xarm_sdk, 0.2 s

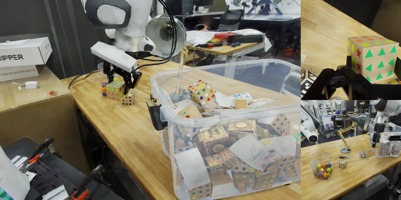R 428 -20 215, -4 38 -92, -13 92 38, 66. Camera -10 -472 490, 72 51 -48, 54 -84 -7
arm.set_servo_cartesian([428.4, -20.0, 215.0, 157.6, 0.4, -172.3])
arm.set_gripper_position(635)

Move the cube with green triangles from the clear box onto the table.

arm.set_servo_cartesian([429.1, -6.6, 176.9, 158.3, 1.4, -170.3])
arm.set_gripper_position(251)
